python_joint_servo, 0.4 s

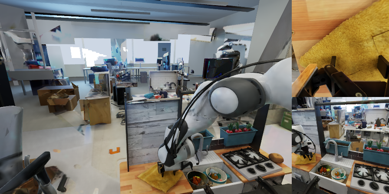R joints 26 65 -4 -95 8 164 16, 590 238 18, 6 2 -100, -1 100 2, 70. Camera -41 463 711, 95 -13 -28, -14 -99 0
arm.servo_j([0.453, 1.135, -0.064, -1.665, 0.146, 2.863, 0.279])
arm.gripper.move(0.070)

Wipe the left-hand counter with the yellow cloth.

arm.servo_j([0.541, 1.164, -0.074, -1.614, 0.155, 2.839, 0.352])
